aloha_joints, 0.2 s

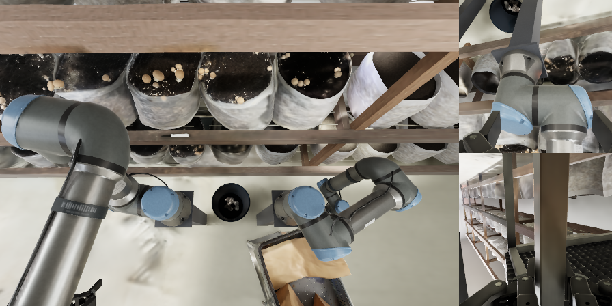R joints 206 -191 -90 -79 84 -1, -112 -405 556, -54 84 0, -84 -54 0, 27. L joints 80 -78 -101 -126 96 1, -211 406 1270, 54 -21 -81, 26 96 -7, 87. Camera -103 13 1931, 35 0 -94, -1 -100 0
[1.391, -1.364, -1.763, -2.194, 1.682, 0.012, 1.00, 3.602, -3.338, -1.564, -1.377, 1.466, -0.019, 0.31]

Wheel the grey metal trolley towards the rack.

[1.391, -1.364, -1.763, -2.194, 1.682, 0.012, 1.00, 3.613, -3.346, -1.569, -1.368, 1.471, -0.015, 0.00]
